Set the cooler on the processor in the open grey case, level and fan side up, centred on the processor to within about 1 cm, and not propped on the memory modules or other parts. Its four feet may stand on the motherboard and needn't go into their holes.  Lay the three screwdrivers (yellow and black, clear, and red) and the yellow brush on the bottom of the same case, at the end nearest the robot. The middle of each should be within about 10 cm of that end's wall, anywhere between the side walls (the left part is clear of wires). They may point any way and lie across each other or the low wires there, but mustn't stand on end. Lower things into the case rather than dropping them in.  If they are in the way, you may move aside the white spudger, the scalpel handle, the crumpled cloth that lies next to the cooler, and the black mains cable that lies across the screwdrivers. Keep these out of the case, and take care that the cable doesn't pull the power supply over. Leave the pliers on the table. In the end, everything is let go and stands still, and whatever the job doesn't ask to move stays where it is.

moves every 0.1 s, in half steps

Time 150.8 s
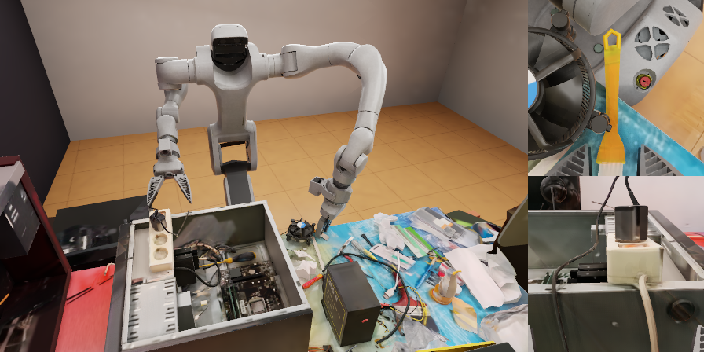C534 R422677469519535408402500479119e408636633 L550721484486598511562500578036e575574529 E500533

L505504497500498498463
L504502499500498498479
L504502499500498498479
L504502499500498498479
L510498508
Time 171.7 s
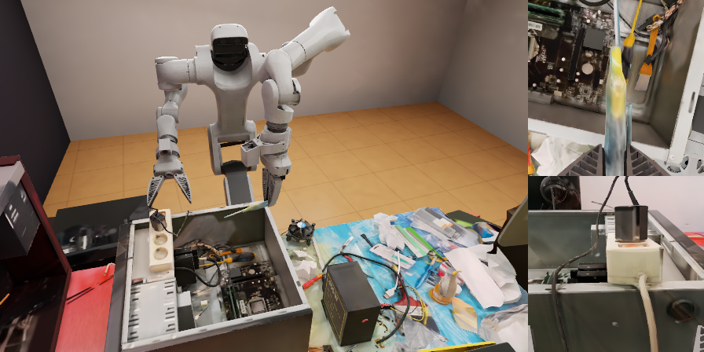C534 R422677469519535408402500479119e408636633 L500664456493600498458499591015e538546524 E500533

L449504479500526500490e450506485
L454510478498528498490
L448516474498534500490
L454544484504524501490
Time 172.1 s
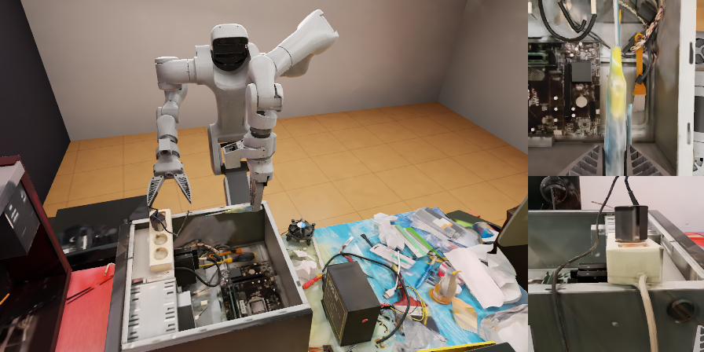C534 R422677469519535408402500479119e408636633 L490666452493600500477499597015e529548521 E500533

L471566494508510502490
L480572498510504502490
L489574502510504502490
L497578505510502502490
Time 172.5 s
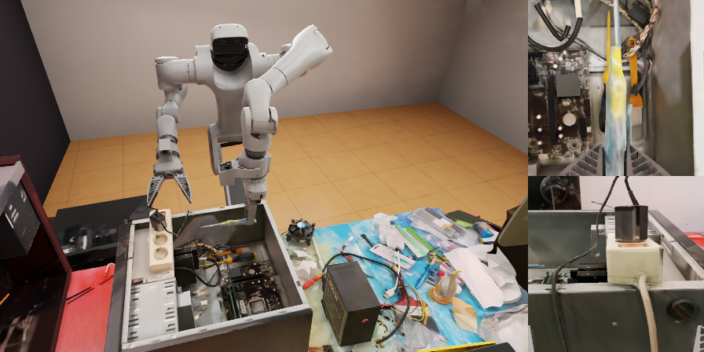C534 R422677469519535408402500479119e408636633 L486679451491599506480492598015e525557515 E500533

L498580508510500502490e503562468
L499552504506500501490e505544479
L497554514510500502490
L499564514512500503490
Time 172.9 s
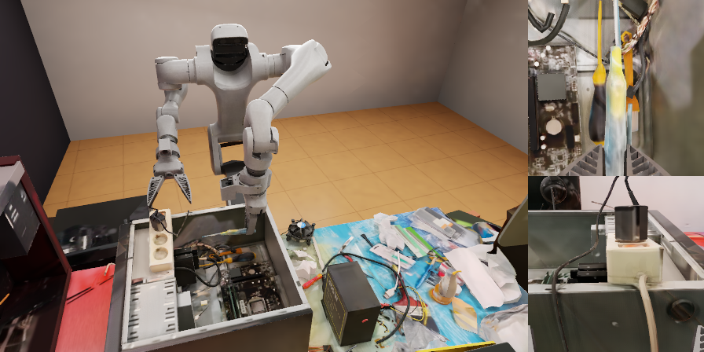C534 R422677469519535408402500479119e408636633 L486689453489599511480487597015e525565511 E500533

L496578520514500503490
L497552514508500502490
L496550520512500501490
L495554521514500503490
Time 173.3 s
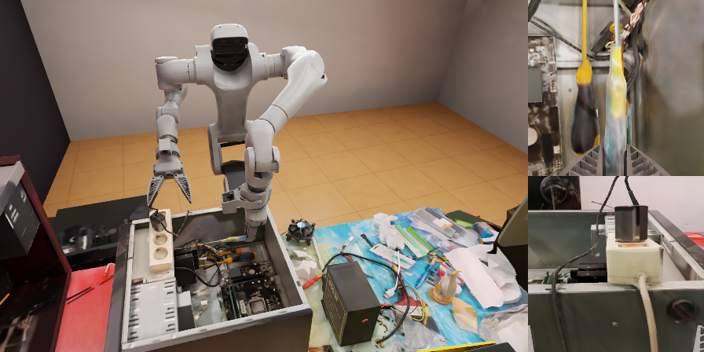C534 R422677469519535408402500479119e408636633 L485701457487597520480478595015e522575507 E500533

L493558523514500503490
L495548521512500503490
L497532514508502502490
L498528510
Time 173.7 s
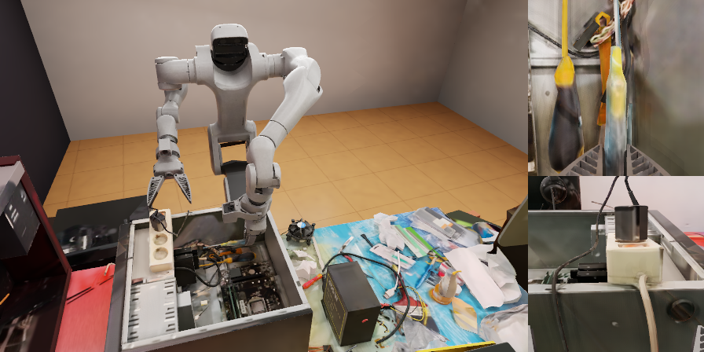C534 R422677469519535408402500479119e408636633 L484709460485595527481471594015e520583505 E500533

L499526506
L501526506
L501520506
L501516506
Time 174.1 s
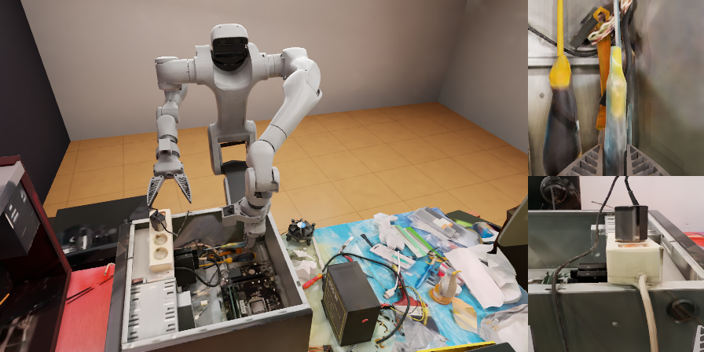C534 R422677469519535408402500479119e408636633 L483712461485595527482471594015e520585505 E500533

L501514504
L501516504
L501516504
L501516504
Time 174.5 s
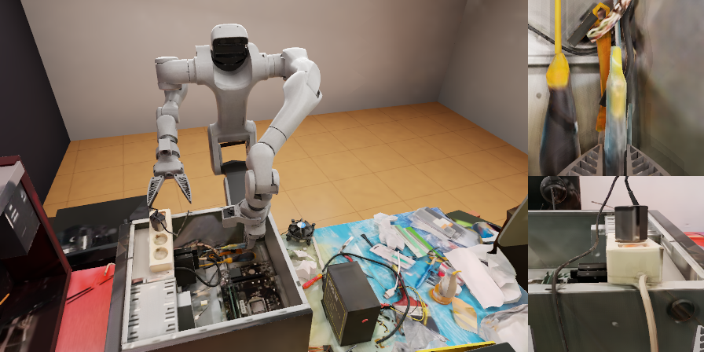C534 R422677469519535408402500479119e408636633 L483714462486595527482471594015e520586505 E500533

L501514504e490508500
L501510504e490506500
hold
L499500496500500500514
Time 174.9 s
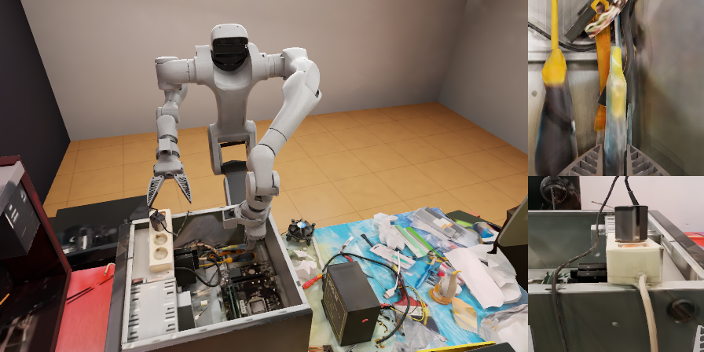C534 R422677469519535408402500479119e408636633 L484716463486595527481470594015e519586505 E500533

L498500498500500500510
L500502500500500500509
hold
hold
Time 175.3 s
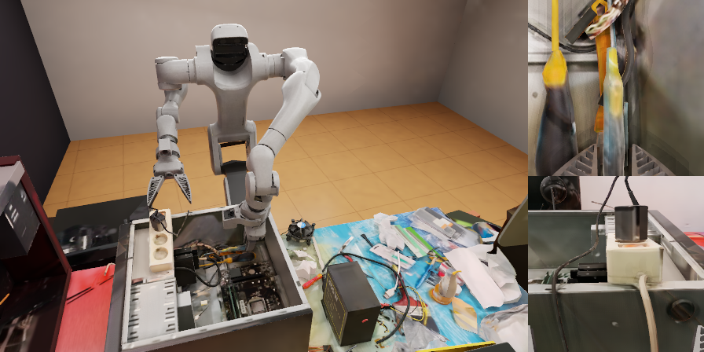C534 R422677469519535408402500479119e408636633 L483716462486595527482470594023e519586505 E500533

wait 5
L504456480495500497500
L510412463489500495500
L511384451479500493500
L513382452471498492500
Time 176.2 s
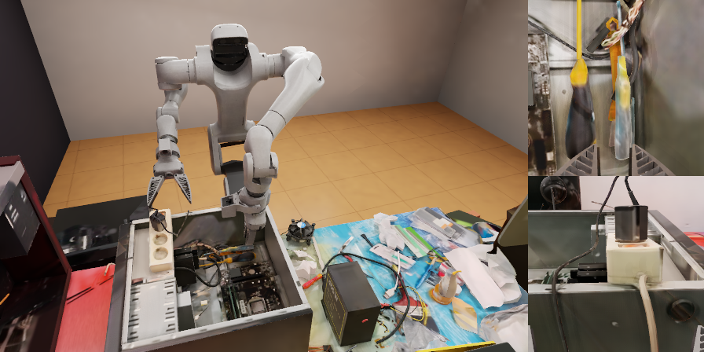C534 R422677469519535408402500479119e408636633 L485704457488597520481478596023e520576507 E500533

L512378462475498493500
L512376472481500494500e535414536
L512376482480500496500e538420541
L520380492482498496500
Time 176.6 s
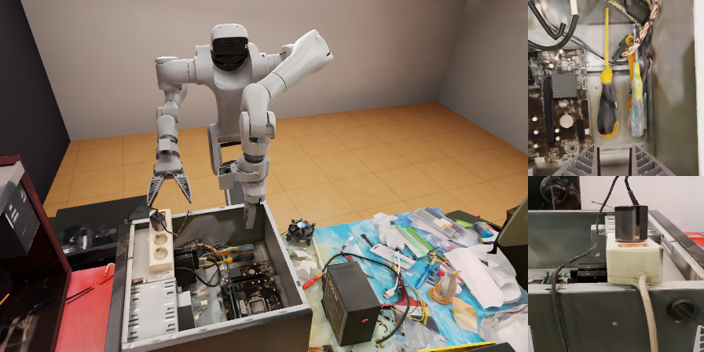C534 R422677469519535408402500479119e408636633 L486678452492600504481495598023e528557515 E500533

L537410508484504499514
L553442522485512501514
L558460533489516504508
L563474532489516504514e603476553
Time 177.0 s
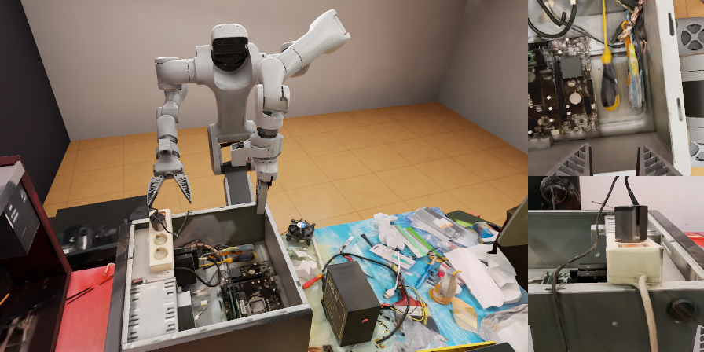C534 R422677469519535408402500479119e408636633 L496667457492600496489503599038e542547525 E500533

L562486534489516506514e605490554
L563494540490516506508
L542492525493510505500
L540490523493510505514
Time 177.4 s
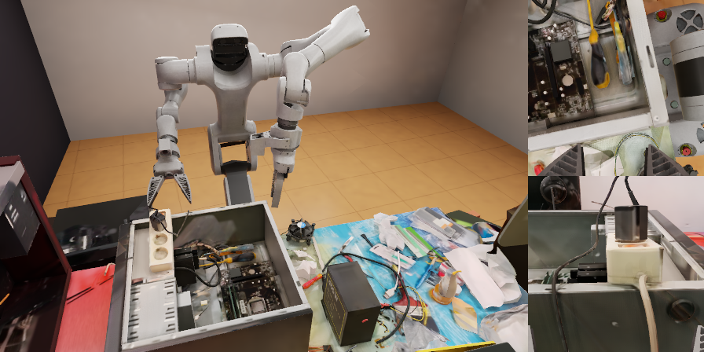C534 R422677469519535408402500479119e408636633 L507667463488599491498509600050e558545535 E500533

L553494530491514502514
L559492539491516504509
L537490526493510505500e558514552
L537490526493510505515e560522554
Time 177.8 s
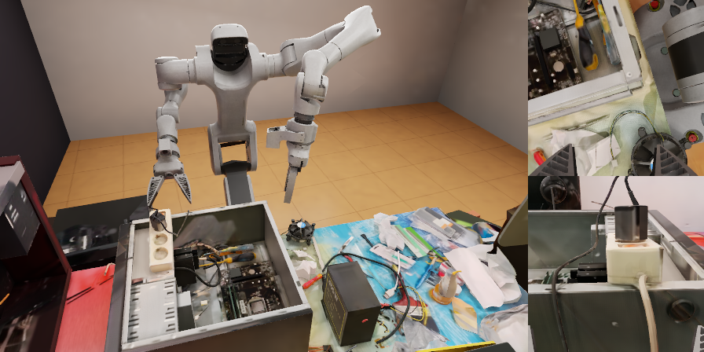C534 R422677469519535408402500479119e408636633 L517666469486598487507514599064e571547546 E500533

L550494533493514505514
L557494541492516507508
L536490524493510505500
L532502521490512506518
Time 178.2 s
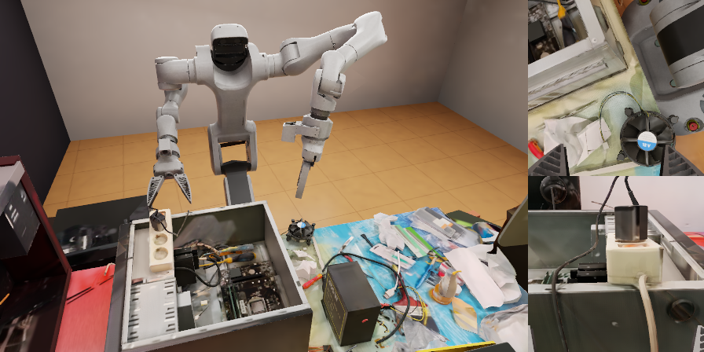C534 R422677469519535408402500479119e408636633 L526666475482597485514517598074e581552557 E500533

L545520528491516504518
L548524535490518508510
L525508518492510507500
L505524505495504505514
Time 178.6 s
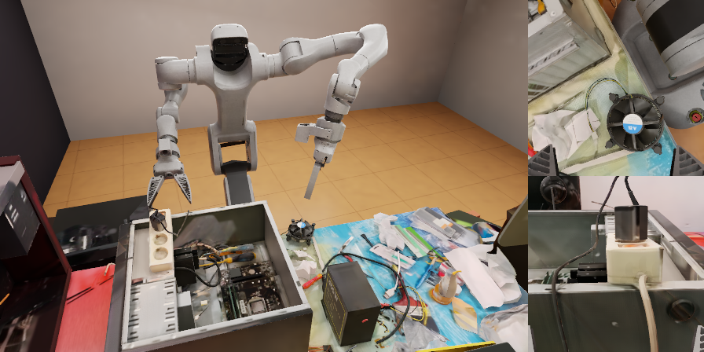C534 R422677469519535408402500479119e408636633 L535671481477596482523523595090e590563570 E500533

L507554504498502500514e502506492
L506568511500500500508e501506486
L507540504
L500532500500502500512
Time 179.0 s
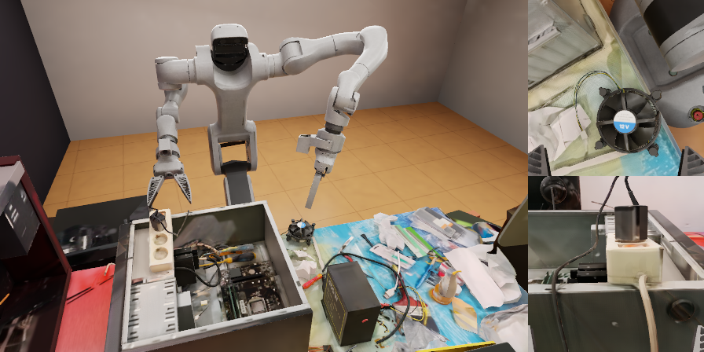C534 R422677469519535408402500479119e408636633 L536682482477596481523524594105e590565568 E500533

L496536499500502500512
L500538500500500498507
L500532500
L502528502
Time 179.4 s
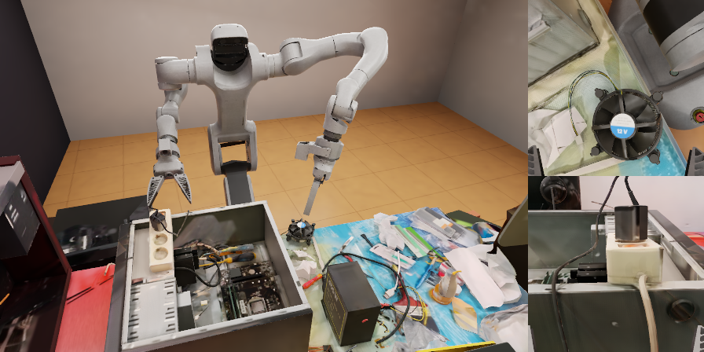C534 R422677469519535408402500479119e408636633 L536688481477596481523524594113e590566565 E500533

L502522502
L502518500
L502516500
L504514501
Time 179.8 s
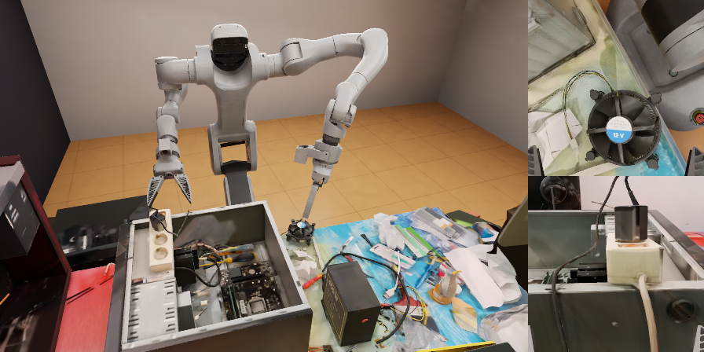C534 R422677469519535408402500479119e408636633 L535691482477596482523524594113e590567563 E500533

L504512499
L504514499
L504510499
L504506499
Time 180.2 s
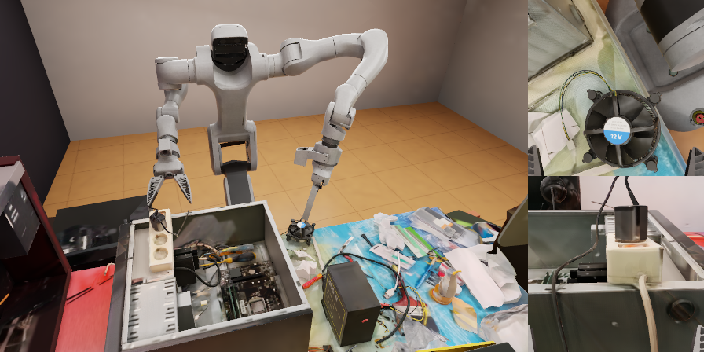C534 R422677469519535408402500479119e408636633 L535693482477596482523524594113e590567562 E500533

L505502497
L505502497
L505500497
L505500497
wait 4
L489528495
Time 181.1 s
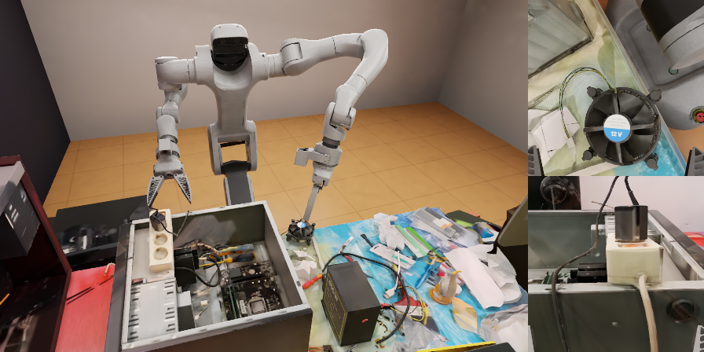C534 R422677469519535408402500479119e408636633 L535694481478596481523524594113e590567561 E500533

L477554491500502502500
L477558501
L480556506
L481556504
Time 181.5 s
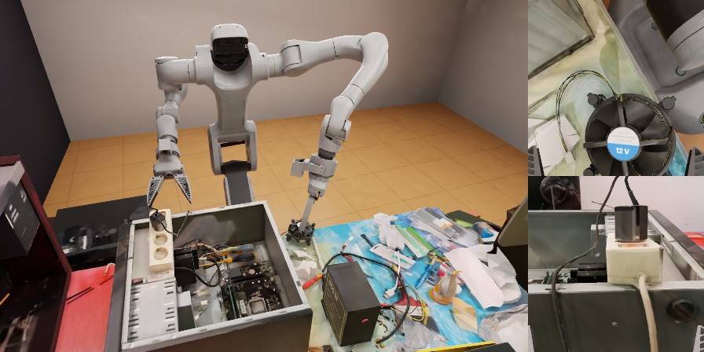C534 R422677469519535408402500479119e408636633 L532704479477595480524525594113e588569553 E500533

L489554506
L494548509
L496542507
L497540505
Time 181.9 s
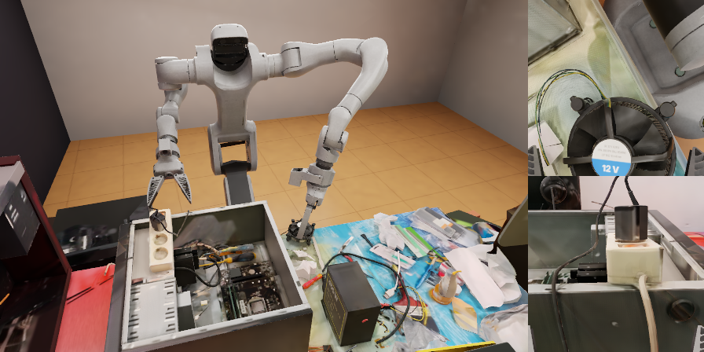C534 R422677469519535408402500479119e408636633 L531713479477596481523524594113e587573548 E500533

L497524503
L495510503
L496502501502502500460e503510503
L496500501502502500460e505508503
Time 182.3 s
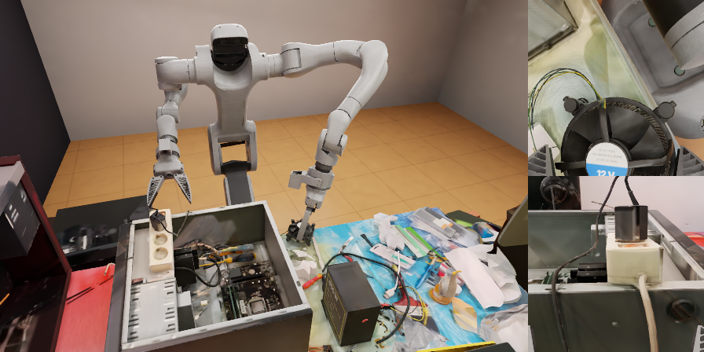C534 R422677469519535408402500479119e408636633 L531715479477596482524524594095e587574547 E500533

L497504505502500502460
L499504506500500502460
L499502506500500500460
L499502504502500500460
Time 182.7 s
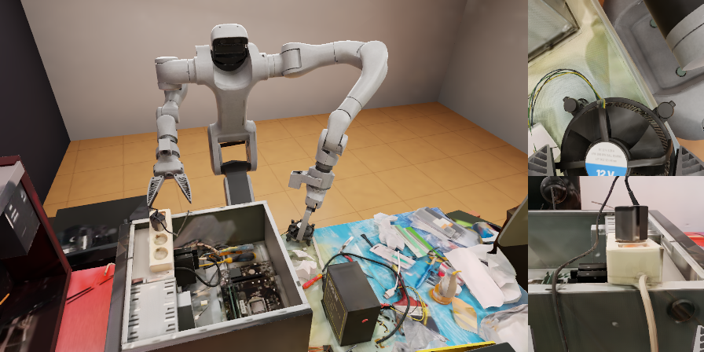C534 R422677469519535408402500479119e408636633 L531715479477595481524525594094e588575548 E500533

L503486505
L505470507
L506448501
L508434500
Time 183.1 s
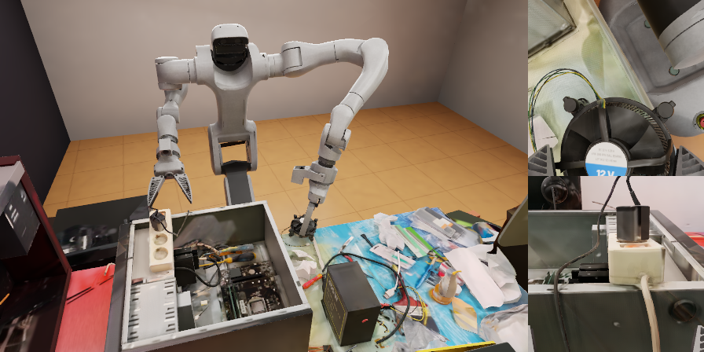C534 R422677469519535408402500479119e409636633 L534709481477596483524522595094e589573552 E500533

L515424499
L517420498
L508446493
L500476490
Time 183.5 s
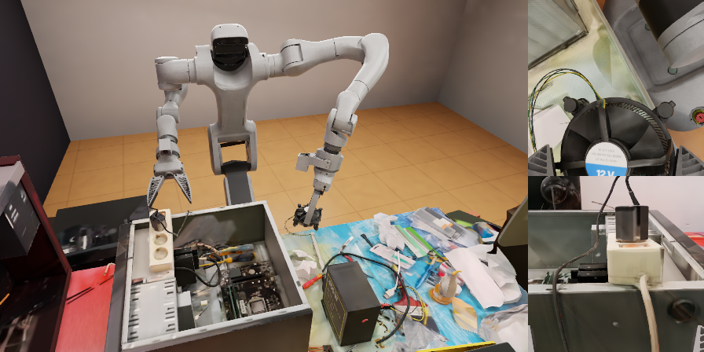C534 R422677469519535408402500479119e408636633 L536698481477596482523523595094e591570560 E500533

L497494497
L496496499
L497496497
L497496497
L497496497
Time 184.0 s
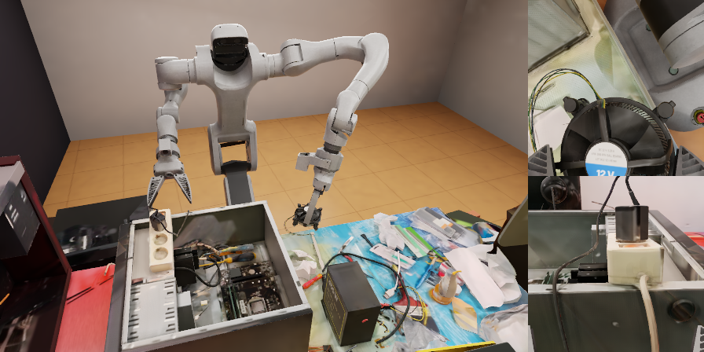C534 R422677469519535408402500479119e408636633 L536698481477596482524523594094e591570561 E500533

hold
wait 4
L504454493498488500490
L506408483498476498490
L509378469496470499490
